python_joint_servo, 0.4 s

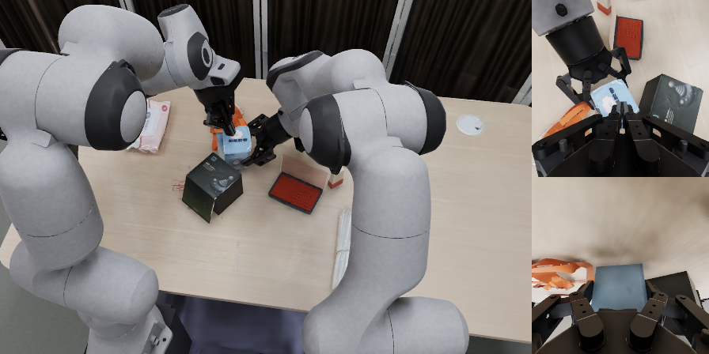R joints 14 39 8 -109 63 127 -3, 506 102 37, -25 72 -64, -94 -33 0, 68. L joints -8 10 2 -128 -27 127 68, 494 132 142, -16 -33 -93, -97 21 10, 1. Camera -225 -111 1106, 52 11 -85, 19 -98 -1
right.servo_j([0.239, 0.675, 0.137, -1.911, 1.091, 2.214, -0.061])
right.gripper.move(0.068)
left.servo_j([-0.134, 0.180, 0.030, -2.236, -0.463, 2.222, 1.194])
left.gripper.move(0.001)

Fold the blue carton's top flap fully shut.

right.gripper.move(0.059)
left.servo_j([-0.137, 0.219, 0.025, -2.237, -0.479, 2.263, 1.209])
left.gripper.move(0.000)
